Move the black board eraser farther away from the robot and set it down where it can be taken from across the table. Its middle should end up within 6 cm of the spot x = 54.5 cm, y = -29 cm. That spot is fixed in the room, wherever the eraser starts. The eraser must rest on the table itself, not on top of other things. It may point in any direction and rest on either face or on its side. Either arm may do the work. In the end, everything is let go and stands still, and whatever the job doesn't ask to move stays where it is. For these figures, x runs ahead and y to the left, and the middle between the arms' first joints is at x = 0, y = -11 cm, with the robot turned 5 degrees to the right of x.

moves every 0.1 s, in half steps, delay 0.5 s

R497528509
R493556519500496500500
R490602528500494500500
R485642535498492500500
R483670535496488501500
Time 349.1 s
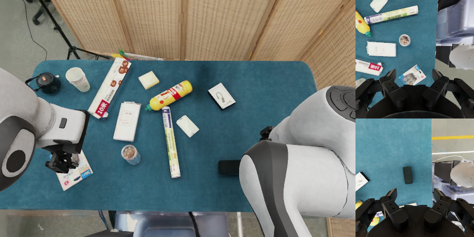C566 R557643278500600497492497400085e546555162 L430640287502600498494499400085e420556170

R483682533494488501500
R486684528494486501500
R490682524494488501500
R493668517494488501500
R494654511494488501500
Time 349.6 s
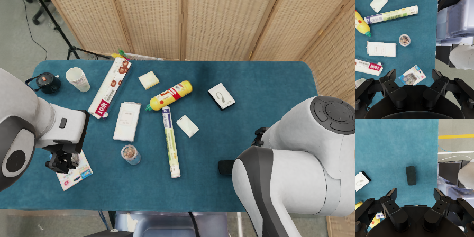C566 R556653281501600501493501400085e546553168 L430640287502600498494499400085e420556170

R495622507494490501500
R494596503496494501500
R496562503
R496534503
R496518503
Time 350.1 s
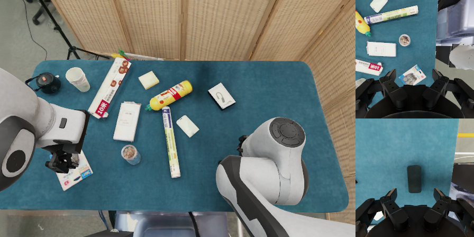C566 R554683286501600502499502400085e548548192 L430640287502600498494499400085e420556170

R497510505
R497510505
R496510503
R496510503
R498510502
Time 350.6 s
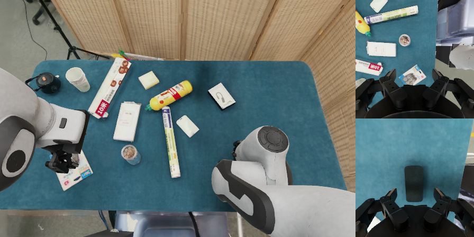C566 R554696286500600501501501400085e549548209 L430640287502600498494499400085e420556170

R500510502
R500508502
R500504502
hold
hold
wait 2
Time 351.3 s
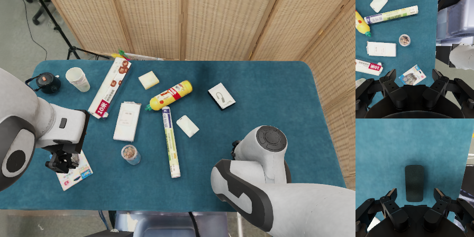C566 R553697286500600500502500400085e549549210 L430640287502600498494499400085e420556170

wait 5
R500522498
R502546498
R502564498
R501576494
R501568494
R501554496
R502534500
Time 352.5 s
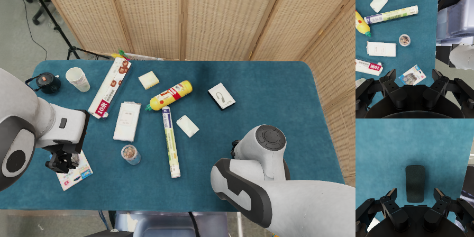C566 R553698287500600500502500400085e549549213 L430640287502600498494499400085e420556170

R501520506
R501510508
R501506508
R501506506
R503508504
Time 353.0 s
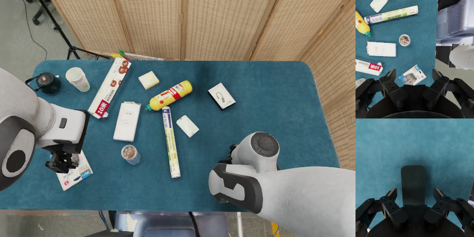C566 R553708286500600500502500400085e550552223 L430640287502600498494499400085e420556170

R502508502
R502508502
R502506502500498500460
R502502502500498500460
R500500502500498500460
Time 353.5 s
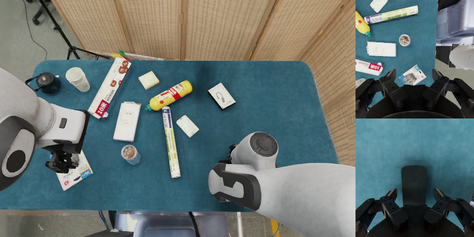C566 R553709286500600500502500400085e550552225 L430640287502600498494499400085e420556170

R502498500500500500460
R500498500500500500460
R500498498500500500460
R500498498500500500460
R500498498500500500460
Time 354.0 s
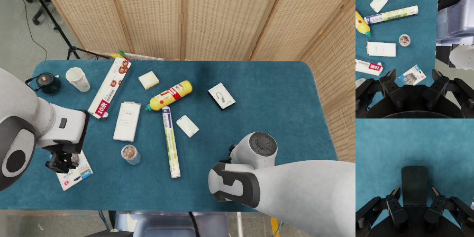C566 R553710287500600500503500400062e550553226 L430640287502600498494499400085e420556170

hold
hold
hold
hold
hold
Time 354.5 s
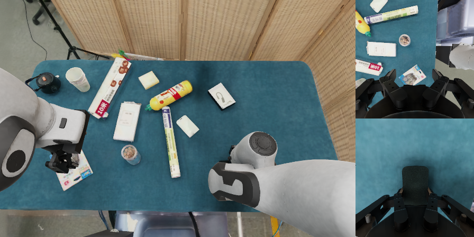C566 R553710287500600500503500400045e550553226 L430640287502600498494499400085e420556170

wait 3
R497472509
R495448519500504500490
R482426555500518500490
R469410590500532500490
R454416620502544500490
R442432636500550500490
R437460643500552500490
R439486645498552500490
R442518651496552501490
R445542652494552501490
R451558641494542501490
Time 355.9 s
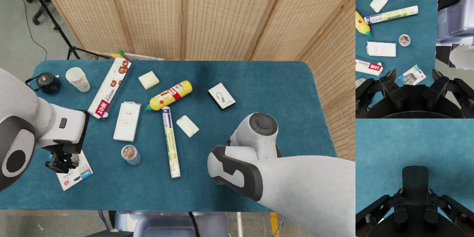C566 R552701297500600500492500400045e549552222 L430640287502600498494499400085e420556170

R457566626494532501490
R467566598496520501490
R475562575496512499490
R482550551496508499490
R487538536498508498490
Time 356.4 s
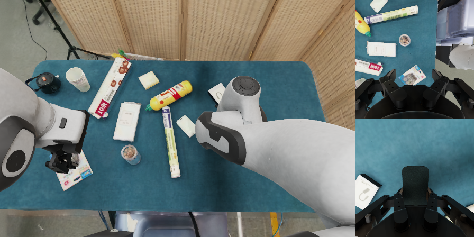C566 R541694324500600502460502409045e547556233 L430640287502600498494499400085e420556170

R490526526498506498490
R493516517500506498490
R492510515
R492508513
R492504513
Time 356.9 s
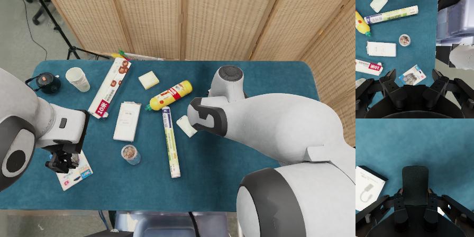C566 R536706338500600500452500412045e545567249 L430640287502600498494499400085e420556170

R492504513
R494502513
R494502513
R494502513
R494502511
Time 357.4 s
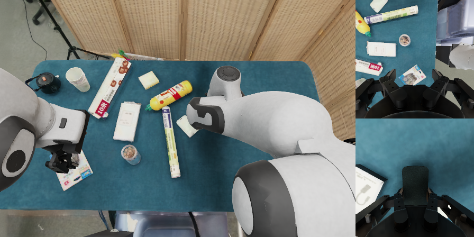C566 R536709340500600499452499412045e544569252 L430640287502600498494499400085e420556170

R495504509
R499502504
hold
hold
hold
hold
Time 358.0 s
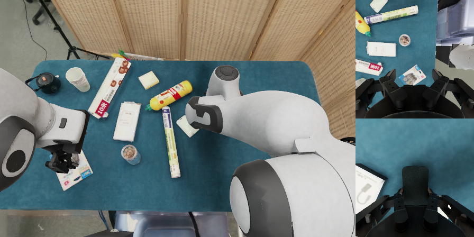C566 R535709341500600500450500413045e544570253 L430640287502600498494499400085e420556170

hold
hold
R500498498500500500528
R500498498500500500528
R500498498500500500528
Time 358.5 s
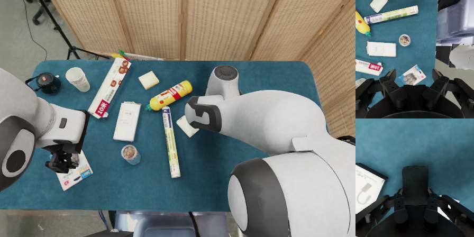C566 R535709341500600500449500414045e543571253 L430640287502600498494499400085e420556170

R500496498500500500522
R500474498500500500511
R500452498
R500414498
R501382494
R500374490498500500512
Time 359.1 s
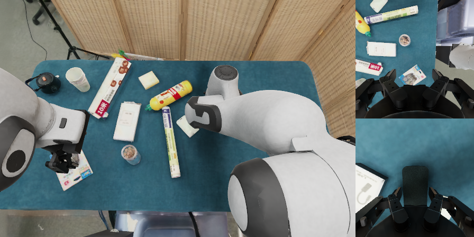C566 R535709341500600500449500414067e543570253 L430640287502600498494499400085e420556170

R502380486498500500512
R501420482498500500511
R501458482
R501488480
R501502480
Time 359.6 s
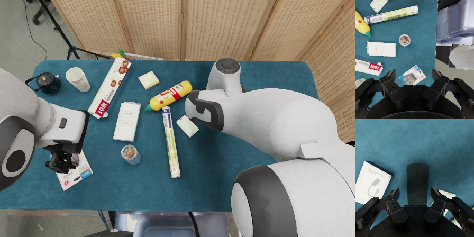C566 R535703343500600501449501414073e544568251 L430640287502600498494499400085e420556170

R501502480
R501500482
R502498486
R500496490
R501494492
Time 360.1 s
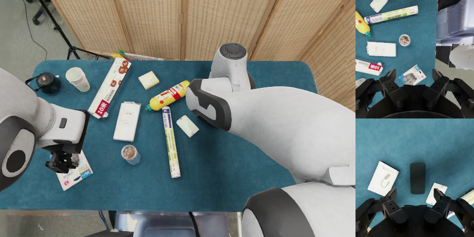C566 R535688344500600501449501414085e544562243 L430640287502600498494499400085e420556170

R499492494
R499492496
R500494498
hold
hold
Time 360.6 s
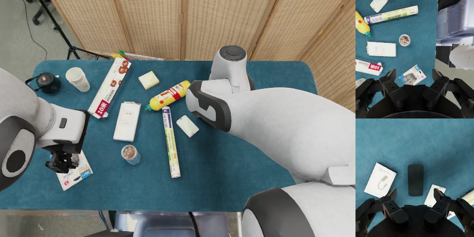C566 R535689342500600500449500414085e544562243 L430640287502600498494499400085e420556170

hold
hold
hold
hold
hold
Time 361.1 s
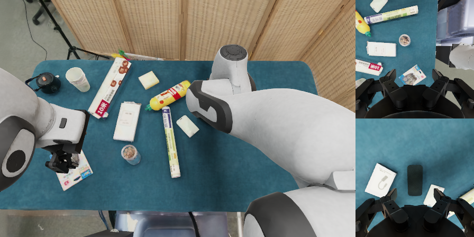C566 R535687341500600500449500414085e544561242 L430640287502600498494499400085e420556170

hold
hold
hold
hold
hold
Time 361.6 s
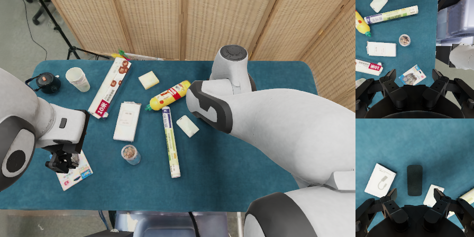C566 R535687341500600500449500414085e545561242 L430640287502600498494499400085e420556170

hold
hold
hold
hold
hold
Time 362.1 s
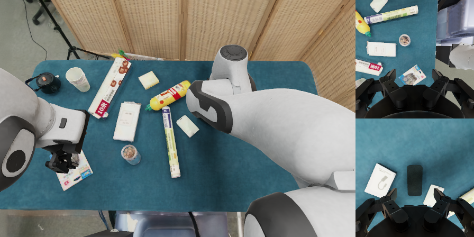C566 R535687341500600500449500414085e545561242 L430640287502600498494499400085e420556170

hold
hold
hold
hold
hold
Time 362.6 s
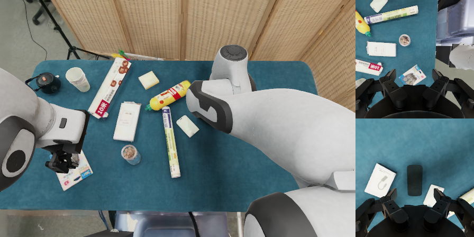C566 R535687341500600500449500414085e545561242 L430640287502600498494499400085e420556170

done
